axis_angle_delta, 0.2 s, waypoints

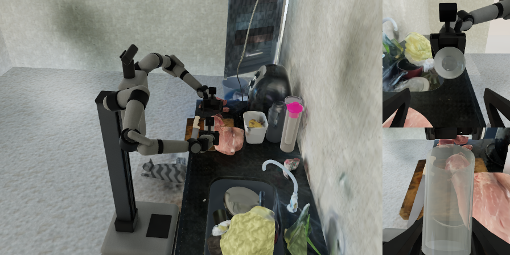R 413 -108 327, -7 93 -36, 100 7 -2, 49. L 414 46 364, 4 -100 0, -100 -4 0, 80. Camera 504 -1525 1339, -10 82 -56, 99 13 0

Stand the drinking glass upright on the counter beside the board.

right position: -0.1 2.9 1.4; rotation: 0.54 -0.71 0.46 1.2; gripper: 0.5
left position: 0.1 -2.3 0.1; rotation: 0.84 -0.22 -0.49 0.6; gripper: 8.0
